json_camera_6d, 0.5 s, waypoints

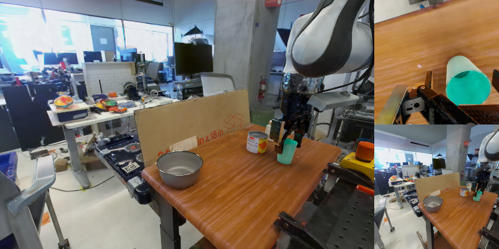R 297 73 537, 1 94 33, -89 16 -42, 78. Camera 294, -1 -94 -33
{"arm": {"position": [0.297, 0.073, 0.537], "rotation": [0.449, 0.293, -0.844, -0.894, 0.161, -0.419], "gripper": 0.078}}

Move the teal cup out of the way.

{"arm": {"position": [0.296, 0.072, 0.536], "rotation": [0.451, 0.287, -0.845, -0.893, 0.158, -0.423], "gripper": 0.016}}
